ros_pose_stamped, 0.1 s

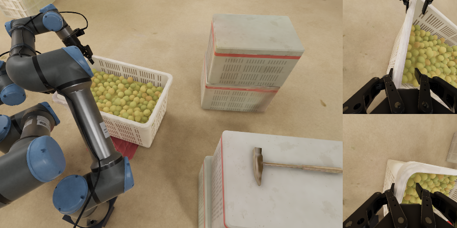R 524 312 280, 5 -42 -91, 46 -80 40, 56. L 307 254 285, 52 -12 -84, 45 -80 39, 57. Camera 42 -585 1073, 48 32 -82, 56 -83 0
right_pose: {position: {x: 0.5237, y: 0.3119, z: 0.2805}, orientation: {x: 0.948, y: 0.234, z: -0.027, w: 0.216}}
right_gripper: {position: 0.0565}
left_pose: {position: {x: 0.3068, y: 0.2535, z: 0.2850}, orientation: {x: 0.918, y: 0.281, z: 0.243, w: 0.141}}
left_gripper: {position: 0.0569}

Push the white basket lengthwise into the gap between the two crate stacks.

right_pose: {position: {x: 0.5280, y: 0.3049, z: 0.2861}, orientation: {x: 0.947, y: 0.233, z: -0.028, w: 0.219}}
right_gripper: {position: 0.0564}
left_pose: {position: {x: 0.3082, y: 0.2492, z: 0.2877}, orientation: {x: 0.917, y: 0.281, z: 0.242, w: 0.145}}
left_gripper: {position: 0.0562}
